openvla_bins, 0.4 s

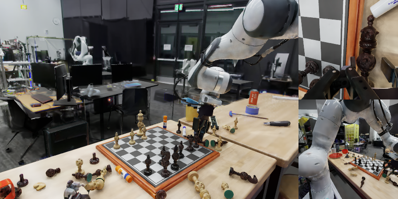R 232 184 885, -28 96 -3, 66 21 73, 42. Camera 412, 3 -97 -24

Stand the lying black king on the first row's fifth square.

128 129 128 128 128 128 130
